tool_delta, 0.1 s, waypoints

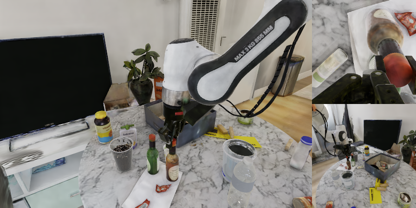R 44 406 505, -6 100 2, -64 -2 -77, 25. Camera 584, -1 44 90, 100 2 0

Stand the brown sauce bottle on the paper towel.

R503497511503497499475
